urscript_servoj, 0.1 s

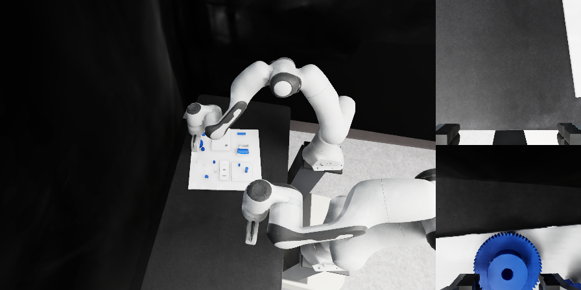R joints -18 48 22 -99 -26 140 60, 654 -211 38, -1 0 -100, 7 -100 0, 47. L joints 0 -37 1 -159 0 119 46, 324 256 301, -4 0 -100, 0 -100 0, 78. Camera 400 562 1298, 10 -52 -85, -98 -18 0
servoj([-0.3075, 0.8315, 0.3926, -1.7290, -0.4536, 2.4505, 1.0528]) # right
rq_move(101) # right
servoj([0.0051, -0.6484, 0.0114, -2.7716, 0.0083, 2.0808, 0.7967]) # left
rq_move(0) # left

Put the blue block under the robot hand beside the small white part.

servoj([-0.2960, 0.8513, 0.3817, -1.7159, -0.4623, 2.4756, 1.0602]) # right
rq_move(100) # right
